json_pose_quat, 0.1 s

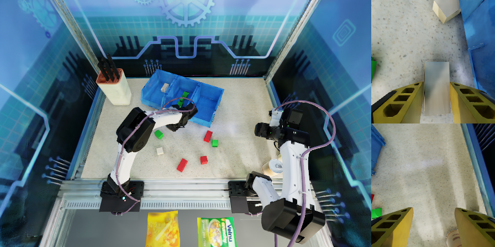R 235 -373 175, 55 -10 -83, -20 -98 -1, 61. L 364 82 23, 41 33 -85, 83 -53 19, 33. Camera -113 2 847, 50 0 -87, 0 -100 0
{"right": {"position": [0.235, -0.373, 0.175], "rotation": [0.026, 0.951, -0.096, 0.292], "gripper": 0.061}, "left": {"position": [0.364, 0.082, 0.023], "rotation": [0.043, -0.832, -0.483, -0.271], "gripper": 0.033}}

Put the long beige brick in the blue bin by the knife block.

{"right": {"position": [0.234, -0.373, 0.175], "gripper": 0.060}, "left": {"position": [0.335, 0.092, 0.068], "rotation": [0.037, -0.867, -0.417, -0.269], "gripper": 0.000}}
